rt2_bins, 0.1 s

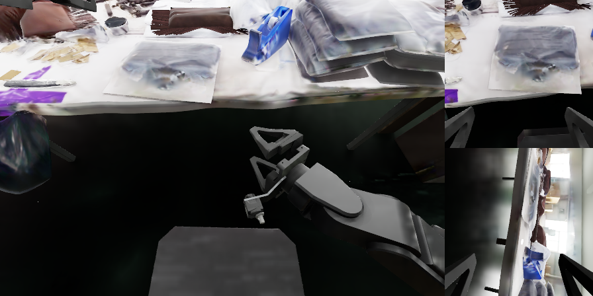R 400 -44 39, 77 60 -22, 17 13 98, 90. L 526 275 237, 67 -4 -74, -5 -100 0, 99. Base. Camera 218 23 337, 52 1 -86, 2 -100 0

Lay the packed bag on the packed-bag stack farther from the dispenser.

0 128 128 128 128 128 128 26 128 128 128 128 128 128 2 132 126 128
